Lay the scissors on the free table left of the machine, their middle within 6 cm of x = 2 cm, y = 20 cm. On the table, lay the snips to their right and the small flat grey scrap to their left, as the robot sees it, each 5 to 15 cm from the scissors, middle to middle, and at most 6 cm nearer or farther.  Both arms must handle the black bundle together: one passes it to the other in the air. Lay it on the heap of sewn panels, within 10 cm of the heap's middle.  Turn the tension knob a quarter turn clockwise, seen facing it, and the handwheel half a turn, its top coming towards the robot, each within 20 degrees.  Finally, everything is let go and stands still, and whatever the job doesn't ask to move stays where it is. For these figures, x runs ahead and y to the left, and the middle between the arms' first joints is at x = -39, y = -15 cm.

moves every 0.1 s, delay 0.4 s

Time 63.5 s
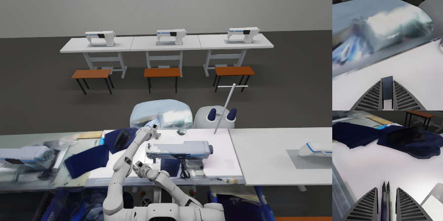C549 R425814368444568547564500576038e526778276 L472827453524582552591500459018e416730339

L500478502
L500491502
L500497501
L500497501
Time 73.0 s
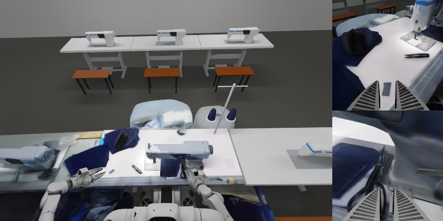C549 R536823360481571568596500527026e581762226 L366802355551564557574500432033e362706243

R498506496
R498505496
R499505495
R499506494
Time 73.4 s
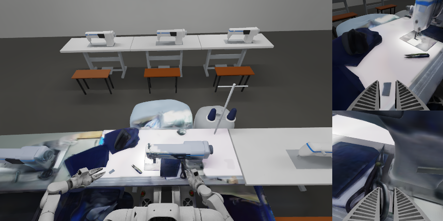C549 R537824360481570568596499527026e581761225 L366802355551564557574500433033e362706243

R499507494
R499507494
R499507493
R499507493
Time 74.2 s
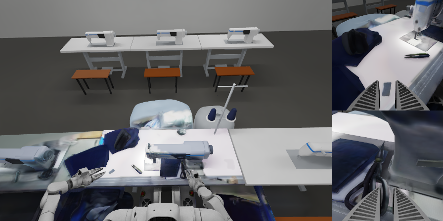C549 R537827358481570569596499527026e582759223 L366802355551564557574500433033e362706243

R500501499500500500474
R500500499500500500474
R500500499500500500487
R500500499500500500487
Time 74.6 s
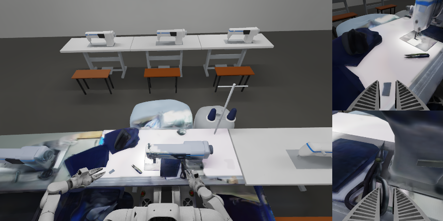C549 R537827358481570569596499528026e582759222 L366802355551564557574500433033e362706243

R500500500500500500487
hold
R500498500501500501490
R500496500
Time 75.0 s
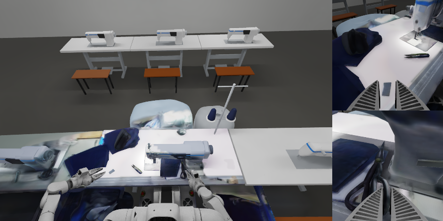C549 R537827358481570569596499527013e582759222 L366802355551564557574500433033e362706243

R499488500504500501490
R497480499505500501490
R496473497505500501490
R496469497505500501490
R497481498503500501490
R499494499
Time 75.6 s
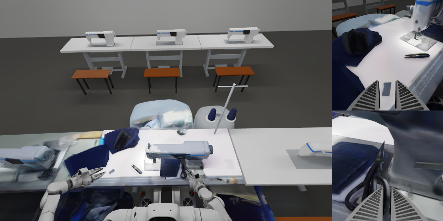C549 R537823358480567571596499527013e582757220 L366802355551564557574500433033e362706243

R500498501
R500497502
R500497502
R499498501
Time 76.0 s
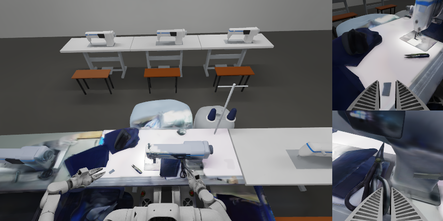C549 R536815356479564574596499528013e582753216 L366802355551564557574500433033e362706243

R499498501
hold
hold
hold
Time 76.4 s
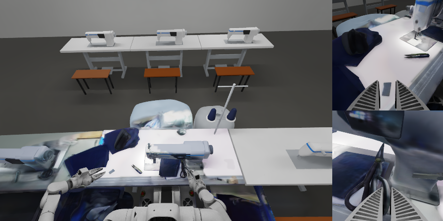C549 R536815356479564574596499527013e582753216 L366802355551564557574500433033e362706243

hold
R497500499500495500490
R494500497500490500490
R491501494499486499490
R489502492499482499490
R488502492499481499490
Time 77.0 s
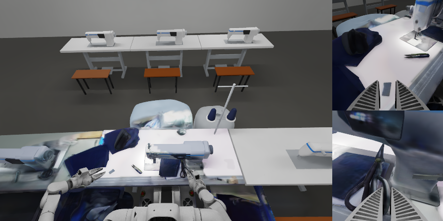C549 R535814357478563574596499529013e583752216 L366802355551564557574500433033e362706243

R490502492498481498490
R489501493499481498490
R489501494499481499490
R490501494499481499490
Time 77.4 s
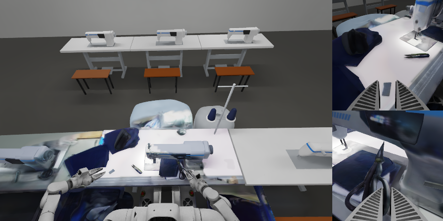C549 R531814355463564568587500549013e592748220 L366802355551564557574500433033e362706243

R491500496500481499490
R485499496500480499490
R482498498500481498490
R473499499500487498490
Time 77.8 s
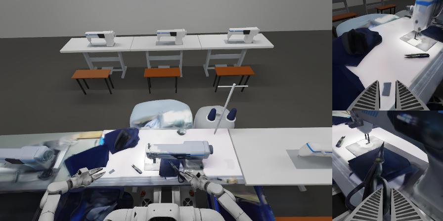C549 R526814352448565555573500568013e600743227 L366802355551564557574500433033e362706243

R467498502501493499490
R472497503501496500490
R472497504e497514521
R468498503e493521521
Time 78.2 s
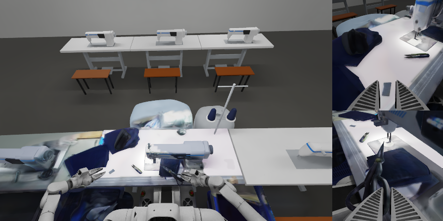C549 R518814348435566537550501587013e608740241 L366802355551564557574500433033e362706243

R472494508501499499490
R472494509
R468495509e485527521
R471493508e483527516
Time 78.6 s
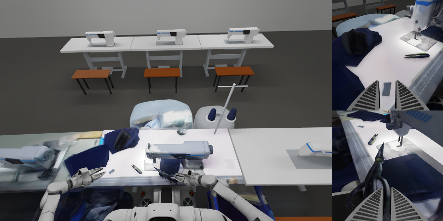C549 R505815347433567533545501589013e609743251 L366802355551564557574500433033e362706243

R471492510
R468496507
R471495508502499501490
R470494508
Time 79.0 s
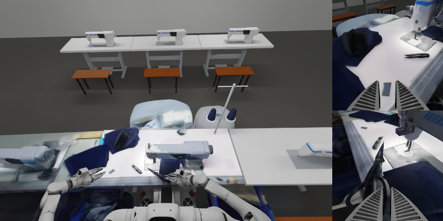C549 R493815347433568531544501590013e604752259 L366802355551564557574500433033e362706243

R468498506
R471497506
R470496508
R467500507501501499490
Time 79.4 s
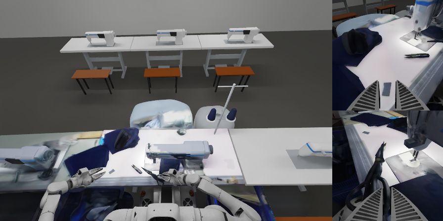C549 R480814348433567532543501590013e596762265 L366802355551564557574500433033e362706243

R470498506
R470498507500502500490
R467501507
R469500506500502500490e472509514
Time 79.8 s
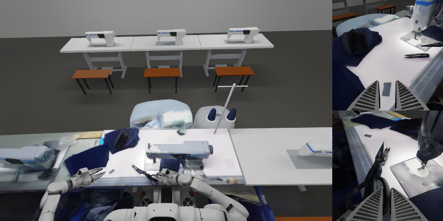C549 R469814348433567532543501590013e587769271 L366802355551564557574500433033e362706243

R470499508
R467501507500502500490
R470501506
R469501506500503500490
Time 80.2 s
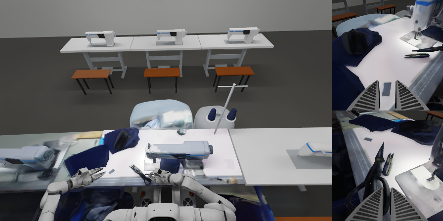C549 R456815350434567533545500590013e572776276 L366802355551564557574500433033e362706243

R467503508500504499490
R469502504e471500509
R469502506500502500490e474498511
R466502509500503500490
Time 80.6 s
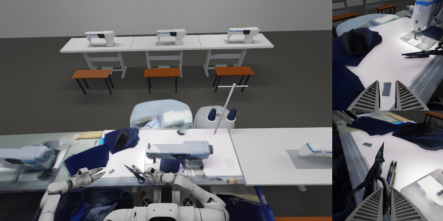C549 R442815353435567535548500588013e559779281 L366802355551564557574500433033e362706243

R469500505500503500490
R469501506500503500490
R466505507500503499490e473494509
R472509506e481493512
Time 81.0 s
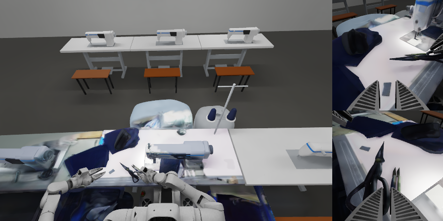C549 R430817356437568538552500586013e546779283 L366802355551564557574500433033e362706243

R481511506499501499490
R490515506
R491515505499500498490
R495510503500500498514
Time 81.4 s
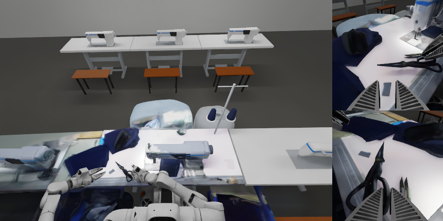C549 R418819358439569540555500583013e535778285 L366802355551564557574500433033e362706243

R497502501501500500511e501498506
R499500500500500500510e504499505
R503503501
R503503500
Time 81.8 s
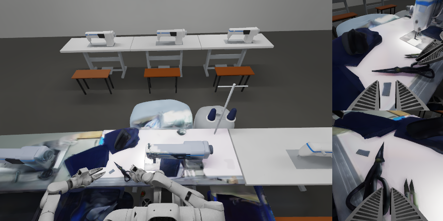C549 R413825360441571539556500583014e531776287 L366802355551564557574500433033e362706243

R502503500
R502502500
hold
R501490500
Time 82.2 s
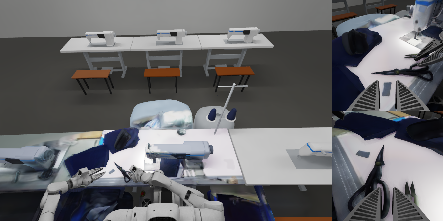C549 R412824360441570540556500583023e531776289 L366802355551564557574500433033e362706243

R501480500
R503469495503498504517
R507464490504497507517
R515470487505497508529
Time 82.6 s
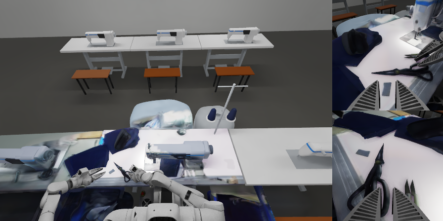C549 R413825360441571539556500583023e531776289 L366802355551564557574500433033e362706243

R517474485505497509522e548506496
R514482487504498507522e543503499
R513486493504499505513
R506492496502499503507
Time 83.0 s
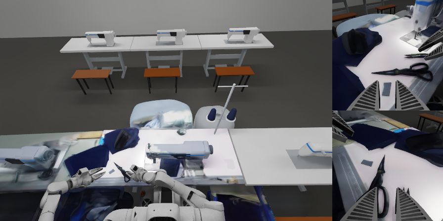C549 R415811358436565541554500584042e536777288 L366802355551564557574500433033e362706243

R502500497
R500501498
hold
R499500498
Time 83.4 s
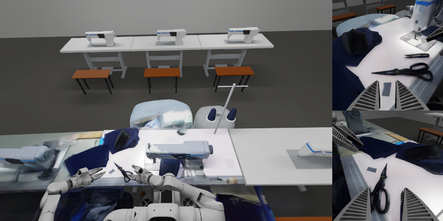C549 R420804354429556543552500586067e549778287 L366802355551564557574500433033e362706243

R499500498
hold
hold
hold
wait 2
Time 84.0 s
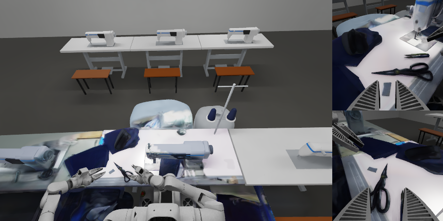C549 R420803354429556542551500586068e551778287 L366802355551564557574500433033e362706243

hold
hold
hold
hold
